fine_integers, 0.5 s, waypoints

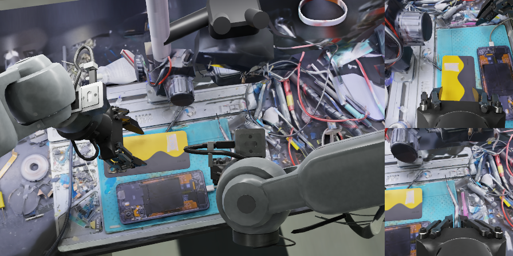R 427 -127 44, 47 -4 -88, -10 -99 -1, 14. L 484 32 34, 1 -46 -89, -100 4 -3, 62. Camera 111 -2 955, 40 -6 -92, -16 -99 0
42709,-12672,4388,30258,-1589,7596,1385,48382,3185,3411,19132,-20179,4979,6216

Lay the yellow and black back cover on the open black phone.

42717,-12666,4384,30248,-1591,7637,0,48403,2857,810,19199,-20193,4951,8940
